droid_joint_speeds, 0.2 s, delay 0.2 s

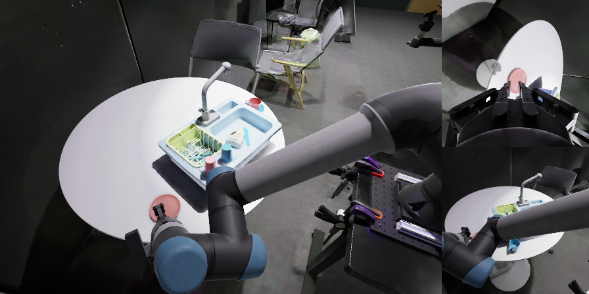R joints -147 -40 73 -143 -126 -27, 687 438 75, 55 -34 -76, 61 -46 65, 19. Camera 436 586 658, 30 -60 -74, -89 -45 0

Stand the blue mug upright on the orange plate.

[0.00, 0.01, 0.00, -0.02, -0.01, -0.01, 0.71]
